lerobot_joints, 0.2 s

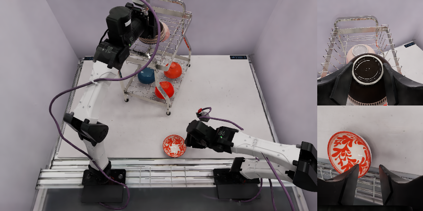R joints 61 60 38 -37 17 61, 142 -98 103, 50 28 -82, 1 -95 -31, 36. L joints -27 107 134 -30 -1 1, 474 71 503, 90 -44 -5, -44 -90 -1, 53. Camera -177 25 969, 51 2 -86, 0 -100 -3
{"right_j1.pos": 60.7, "right_j2.pos": 60.1, "right_j3.pos": 38.3, "right_j4.pos": -37.4, "right_j5.pos": 17.3, "right_j6.pos": 61.0, "right_grip.pos": 42, "left_j1.pos": -27.3, "left_j2.pos": 106.8, "left_j3.pos": 134.3, "left_j4.pos": -30.2, "left_j5.pos": -1.2, "left_j6.pos": 0.9, "left_grip.pos": 62}

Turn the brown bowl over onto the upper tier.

{"right_j1.pos": 60.6, "right_j2.pos": 60.5, "right_j3.pos": 38.4, "right_j4.pos": -36.8, "right_j5.pos": 17.1, "right_j6.pos": 61.1, "right_grip.pos": 43, "left_j1.pos": -27.1, "left_j2.pos": 106.1, "left_j3.pos": 132.5, "left_j4.pos": -30.5, "left_j5.pos": -1.5, "left_j6.pos": 0.2, "left_grip.pos": 44}
